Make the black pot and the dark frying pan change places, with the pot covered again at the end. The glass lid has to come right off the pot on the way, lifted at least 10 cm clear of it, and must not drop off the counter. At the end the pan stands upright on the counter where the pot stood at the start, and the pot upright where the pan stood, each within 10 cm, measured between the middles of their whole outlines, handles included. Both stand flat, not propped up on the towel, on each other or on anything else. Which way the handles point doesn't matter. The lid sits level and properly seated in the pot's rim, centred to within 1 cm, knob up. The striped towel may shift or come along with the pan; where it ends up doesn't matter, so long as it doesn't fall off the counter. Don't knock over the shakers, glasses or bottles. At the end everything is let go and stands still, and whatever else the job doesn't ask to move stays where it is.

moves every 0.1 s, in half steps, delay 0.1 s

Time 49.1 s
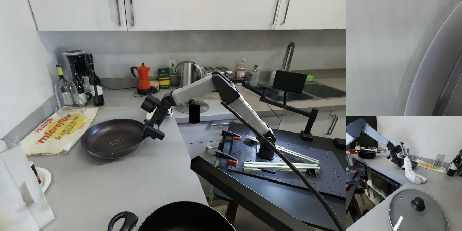C526 R461631451448586495415448493011

R455420484499490530490
R455422489502494530490
R456428499505496530490
R459432510507500527490
R461444520509504525490
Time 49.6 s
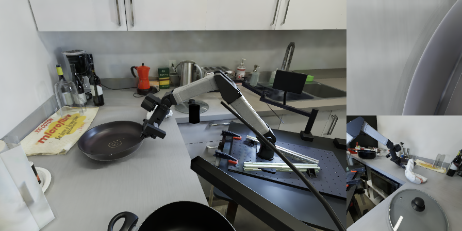C526 R460628445447584487417446491013

R464454526509504523490
R465460525510504521490
R465462522509504520490
R468466522507504518490
R472468517506504517490
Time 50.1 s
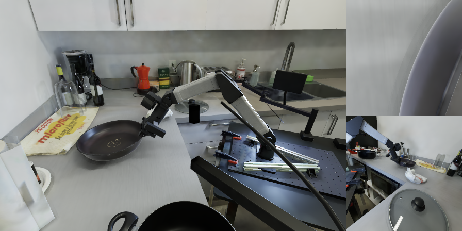C526 R459625446444582488419443490015

R473470516504502515490
R475472512504502515490
R475472509503500514490
R476474505503500514490
R476474502503500514490
